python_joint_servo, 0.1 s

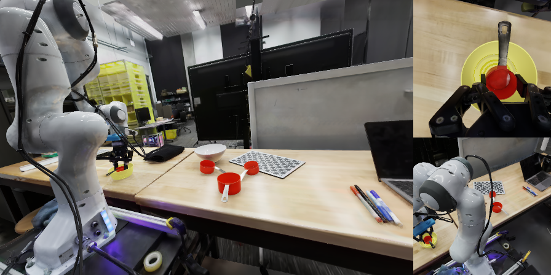R joints 17 -1 13 -151 8 135 13, 301 192 38, -27 -4 -96, -18 98 0, 53. Camera -273 -560 337, 90 38 -23, 36 -92 -13
arm.servo_j([0.298, -0.022, 0.222, -2.641, 0.137, 2.358, 0.223])
arm.gripper.move(0.053)

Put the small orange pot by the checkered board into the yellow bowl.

arm.servo_j([0.297, -0.028, 0.222, -2.651, 0.124, 2.363, 0.229])
arm.gripper.move(0.013)
